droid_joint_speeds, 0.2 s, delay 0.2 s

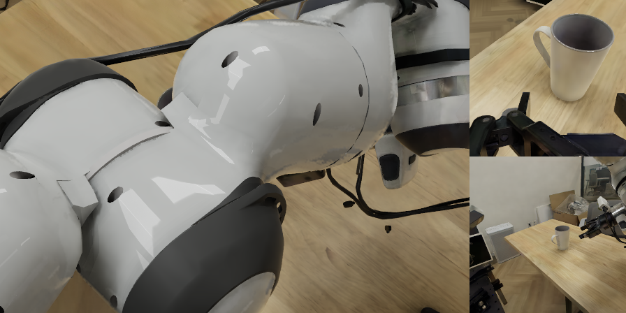R joints -6 67 -1 -62 42 86 36, 616 116 113, -44 73 -53, 85 53 3, 84. Camera 196 -247 894, 40 39 -83, 69 -72 0

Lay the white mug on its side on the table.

[-0.02, 0.09, 0.03, 0.05, 0.05, 0.00, 0.06, 0.00]
